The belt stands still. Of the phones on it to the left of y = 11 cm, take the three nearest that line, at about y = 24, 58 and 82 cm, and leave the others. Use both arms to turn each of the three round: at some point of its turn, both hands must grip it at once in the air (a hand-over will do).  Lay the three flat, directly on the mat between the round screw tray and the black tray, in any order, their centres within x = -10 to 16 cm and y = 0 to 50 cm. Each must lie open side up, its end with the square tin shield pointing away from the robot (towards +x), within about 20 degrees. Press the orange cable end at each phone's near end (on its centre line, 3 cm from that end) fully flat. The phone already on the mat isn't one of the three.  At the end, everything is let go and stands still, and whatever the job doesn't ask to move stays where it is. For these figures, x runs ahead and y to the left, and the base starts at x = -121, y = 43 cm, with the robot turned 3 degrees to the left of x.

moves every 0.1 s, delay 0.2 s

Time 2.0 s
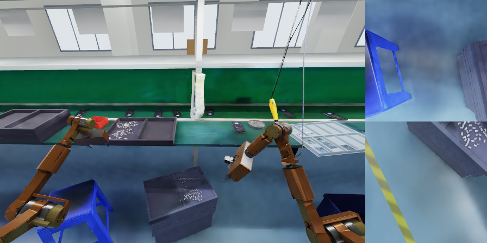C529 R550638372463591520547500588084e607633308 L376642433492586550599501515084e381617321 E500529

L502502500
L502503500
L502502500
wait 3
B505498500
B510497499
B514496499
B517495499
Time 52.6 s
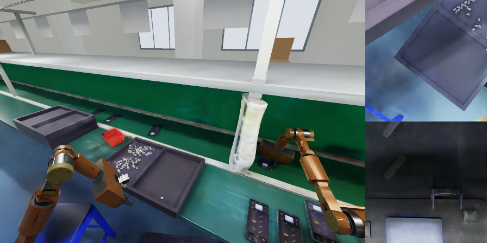C529 R627666421507593535583514446084e623625315 L447636347535591522552501415085e388639298 E500529

R497504501495500492500
R499503501497500495500
R500502500498500497486
R499501500499500499486
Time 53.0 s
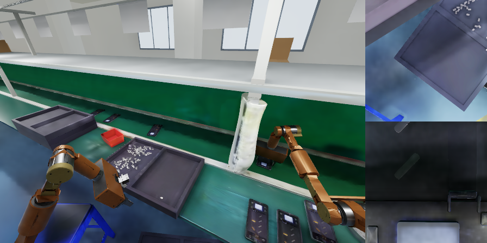C529 R625668422516594529584502446084e619621319 L447636347535591522552501415085e388639298 E500529

R499500500500500500492
R499500500500500500492
R499501501500500500491
hold
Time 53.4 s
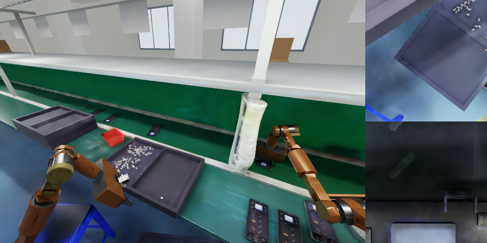C529 R625668422518594528584500446080e618620319 L447636347535591522552501415085e388639298 E500529

hold
R506495497 L509500500500502500500
R512489494 L518501501500504500500
R517481483500498500490 L529501501501507500500
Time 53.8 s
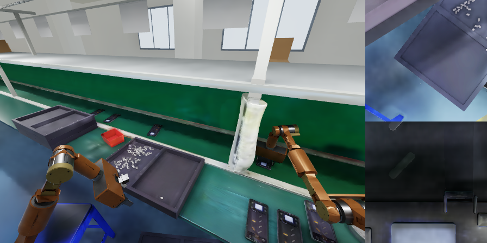C529 R625668421518594528584500446080e619621319 L448636347535591522552501414085e389639298 E500529

R523473474501497500490 L536501501501509499500
R502481458501493500490 L543501501500511499500
R480492445501490500490 L546500501500512500500
R471498439500488500490 L548500501500512500500
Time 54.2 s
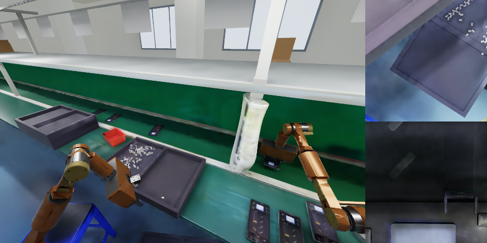C529 R631659413517594530586500450080e624625314 L460637347537591518542501409085e395638301 E500529

R470497440500487499490 L547500502500511500500
R469497441501487499490 L547501502500511500500
R469497441501487500490 L547501501500512500500
R469497441501487500490 L548500501500512500500
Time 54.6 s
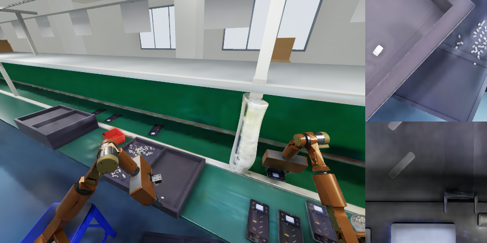C529 R619656388512594533594500466080e627638298 L480638348540591511526501403085e406634306 E500529

R469496441501487500490e494519465 L548500501500512499500
R466497442501483500490e495517466 L547500501500512499500e520480516
R463497444501479500490 L547500501500511500500e519476518
R466497455501474500490 L546500503501511500500
